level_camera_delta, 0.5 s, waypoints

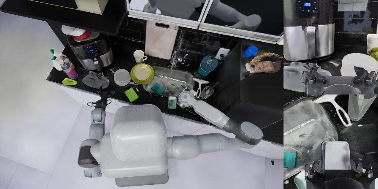R 319 1168 420, 20 93 29, 71 7 -70, 77. L -299 1143 554, 7 27 96, 100 0 -7, 89. Camera 1248, -2 92 38, 100 2 0

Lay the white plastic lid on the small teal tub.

R416491500502433493460
